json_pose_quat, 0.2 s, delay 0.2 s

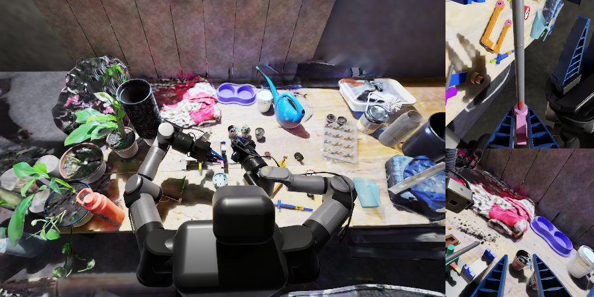R 501 -54 228, 87 39 -29, 48 -74 47, 29. L 409 15 202, -28 -89 -35, 20 -41 89, 13. Camera -89 27 1154, 51 -2 -86, -3 -100 1
{"right": {"position": [0.501, -0.054, 0.228], "rotation": [0.027, 0.716, 0.361, 0.597], "gripper": 0.029}, "left": {"position": [0.409, 0.015, 0.202], "rotation": [0.543, 0.821, 0.007, -0.175], "gripper": 0.013}}

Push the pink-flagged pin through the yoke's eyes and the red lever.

{"right": {"position": [0.428, -0.040, 0.194], "rotation": [0.097, 0.560, 0.487, 0.663], "gripper": 0.030}, "left": {"position": [0.408, 0.016, 0.219], "rotation": [0.361, 0.892, 0.115, -0.248], "gripper": 0.000}}
